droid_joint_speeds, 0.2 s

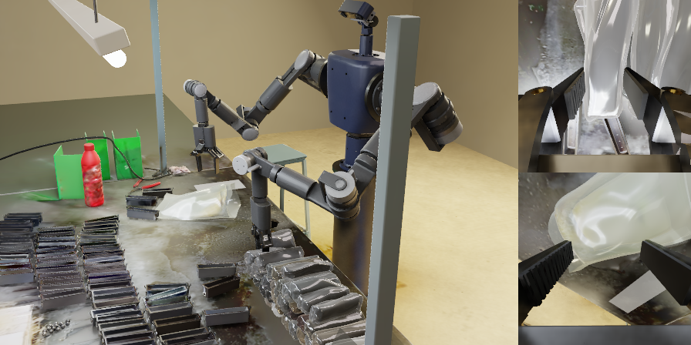R joints -59 63 89 -102 34 136 -30, 441 -416 171, -7 2 -100, 64 -76 -6, 74. L joints -141 -76 -32 84 -52 -104 -58, 425 167 85, -4 0 -100, -4 100 0, 41. Camera 984 1681 956, -32 -88 -34, -94 34 0

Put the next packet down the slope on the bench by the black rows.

[0.00, 0.00, 0.00, 0.00, 0.00, 0.00, 0.00, 0.01, -0.07, -0.03, -0.03, 0.04, -0.05, -0.10, -0.05, 0.53]
